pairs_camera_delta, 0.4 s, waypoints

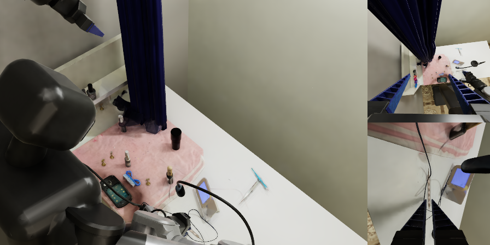R 9 322 1275, 33 15 93, 56 -83 -7, 15. L -235 -253 1080, 47 25 84, 59 63 -51, 103. Camera 1208, 0 -64 -77

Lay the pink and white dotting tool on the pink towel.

R: position x=+4 y=+1 z=+10 rotation rx=+0.1 ry=+0.1 rz=+0.1 grip=-1
